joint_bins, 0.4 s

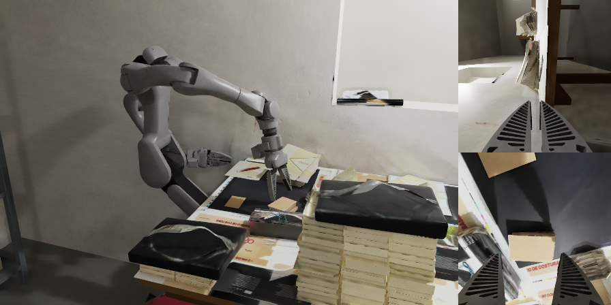R joints 21 -27 -128 -75 -8 22 55, 635 -172 81, 25 -10 -96, 31 95 -1, 111. L joints 148 -1 10 -106 85 17 49, 261 240 24, 98 19 -1, -1 0 -100, 16. Camera 958 -1667 806, -32 88 -34, 94 34 0

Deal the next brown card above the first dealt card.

119 127 140 145 129 135 134 242 128 128 128 128 128 128 128 37
